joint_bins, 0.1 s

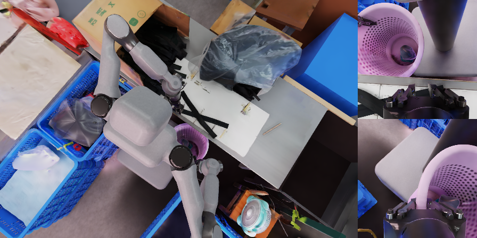R joints -153 40 66 137 -40 30 -51, 3 -252 -93, -14 37 -92, 76 63 14, 14. L joints 135 65 -92 -125 -11 0 48, 216 -45 19, -18 -25 -95, -1 97 -25, 26. Camera -9 -201 1372, 14 10 -98, 56 -83 0

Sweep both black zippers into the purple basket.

128 128 128 128 128 128 128 0 128 126 128 131 129 124 129 79
